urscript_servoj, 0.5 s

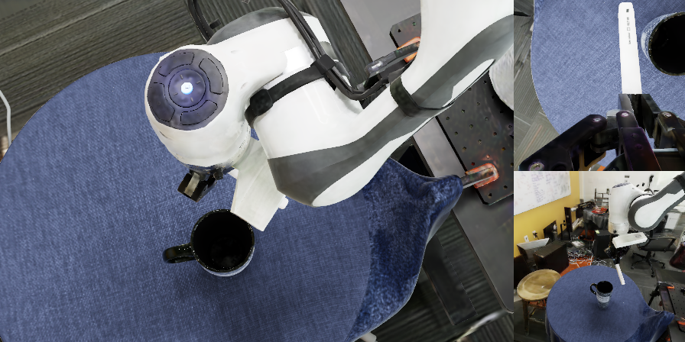R joints 0 1 -5 -136 -3 133 55, 479 -46 283, -6 -3 -100, 85 52 -7, 16. Camera 543 178 1288, -9 -19 -98, -90 44 0
servoj([0.0016, 0.0173, -0.0848, -2.3720, -0.0565, 2.3216, 0.9570])
rq_move(209)

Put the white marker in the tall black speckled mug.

servoj([0.0744, -0.0298, 0.0298, -2.3977, -0.4357, 2.4008, 1.4983])
rq_move(254)
